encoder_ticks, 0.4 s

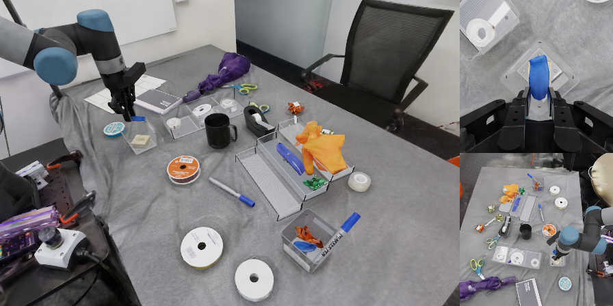R joints -191 -91 133 -132 -90 34, 402 61 134, -1 0 -100, -71 -71 0, 21. Camera 273 -730 604, 40 62 -68, 81 -58 -6
-120,1013,3560,549,1023,2438,21

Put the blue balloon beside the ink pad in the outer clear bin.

-121,1144,3616,364,1023,2437,0
